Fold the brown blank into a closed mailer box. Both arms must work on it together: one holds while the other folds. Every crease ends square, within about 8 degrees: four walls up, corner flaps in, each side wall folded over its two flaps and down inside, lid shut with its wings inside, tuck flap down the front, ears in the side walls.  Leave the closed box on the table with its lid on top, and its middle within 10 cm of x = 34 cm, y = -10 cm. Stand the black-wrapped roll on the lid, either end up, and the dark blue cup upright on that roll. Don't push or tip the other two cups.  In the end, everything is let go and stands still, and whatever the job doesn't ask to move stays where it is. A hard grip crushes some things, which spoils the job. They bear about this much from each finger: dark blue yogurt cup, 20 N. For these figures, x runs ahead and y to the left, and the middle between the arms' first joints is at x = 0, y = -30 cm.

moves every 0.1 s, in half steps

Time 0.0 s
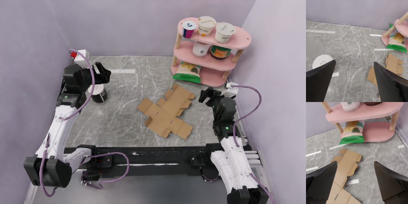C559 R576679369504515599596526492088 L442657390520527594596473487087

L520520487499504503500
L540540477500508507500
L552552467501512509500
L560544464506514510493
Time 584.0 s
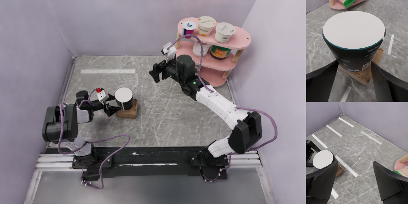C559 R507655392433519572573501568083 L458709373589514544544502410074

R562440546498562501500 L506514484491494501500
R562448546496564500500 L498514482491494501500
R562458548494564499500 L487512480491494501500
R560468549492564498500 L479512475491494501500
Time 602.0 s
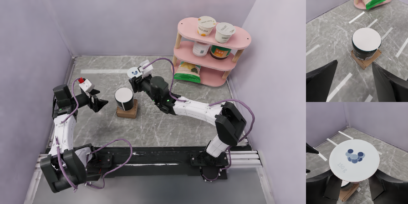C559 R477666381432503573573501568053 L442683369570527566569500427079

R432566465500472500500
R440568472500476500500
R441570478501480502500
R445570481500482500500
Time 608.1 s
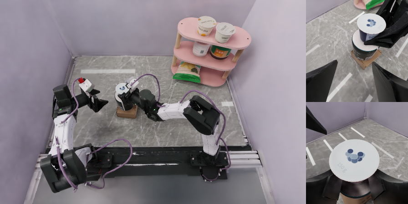C559 R460692378419503559559501581053 L442683369570527566569500427079

R500504500
R500506500
R500508500
R500508500
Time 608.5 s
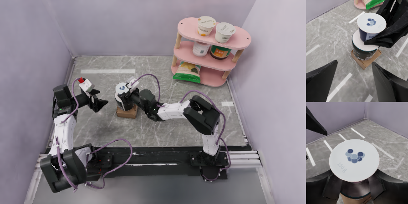C559 R460691378419502559559501581053 L442683369570527566569500427079

R500508500
R500510500
R500510500
R500510500
R500506500
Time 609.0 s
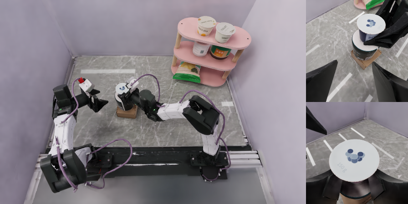C559 R460692378419503559559501581053 L442683369570527566569500427079

hold
hold
hold
R502502499500500500514
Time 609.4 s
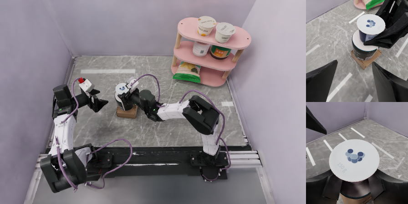C559 R460692378419503559559501581054 L442683369570527566569500427079

R502500499500500500506
hold
hold
R502504499
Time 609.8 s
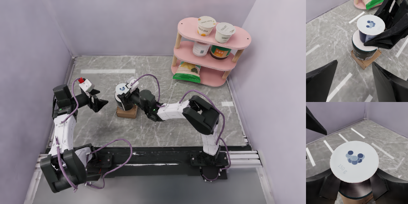C559 R460692378419502559559501581059 L442683369570527566569500427079

R502504499
R502504499
R502504499500500500516
R502502499500500500516
R500500500500500500512
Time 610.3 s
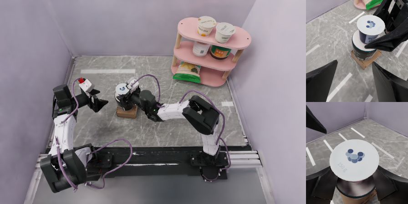C559 R461692378419503559559501581074 L442683369570527566569500427079

hold
hold
hold
R498498501500500500513
R498498501500500500513
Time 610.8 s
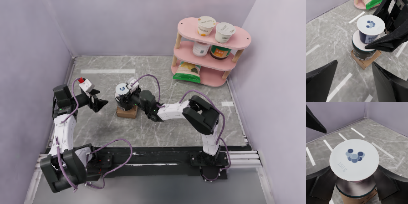C559 R461692378419503559559501581082 L442683369570527566569500427079

R498498501500500500510
hold
hold
hold
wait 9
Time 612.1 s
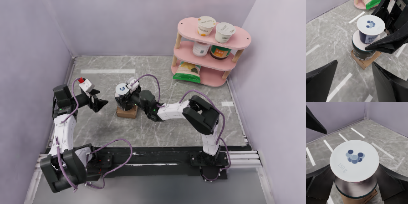C559 R460692378419503559559501581087 L442683369570527566569500427079

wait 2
R512500490 L490498492
R525498479 L482498483
R537498469 L474496474
R549494462 L475492468
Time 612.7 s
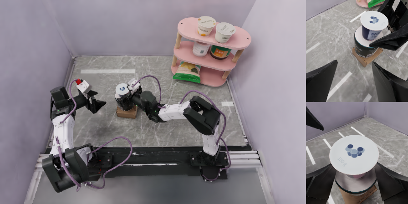C559 R463694376419504559559500581087 L439685368568528568571499430079

R550486459 L478484466502506499500
R549484462 L481478467504508500500
R548484460 L482478464504510500500
R548482460502500506500 L484484463503510498500
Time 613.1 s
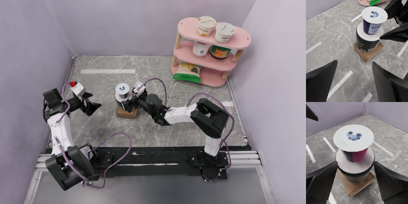C559 R470694372419506559559500581087 L433684364567528569571500430079

R554472451499506503500 L495488470501510497500
R558464449497510499500 L507488477502510496500
R555458448493512497500 L515486483502510496500
R540474462493510497500 L512484490504506495500
